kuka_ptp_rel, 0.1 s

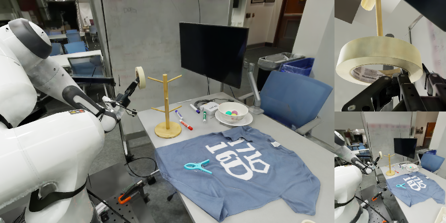R joints 101 55 -32 -115 -111 84 135, 422 531 320, 80 20 56, 16 83 -53, 23. Camera 89 -321 637, 44 75 -50, 84 -53 -5

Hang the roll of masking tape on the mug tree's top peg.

PTP_REL {A1 0.10, A2 0.14, A3 -0.14, A4 0.05, A5 0.09, A6 0.09, A7 0.04}
GRIP(0.0)
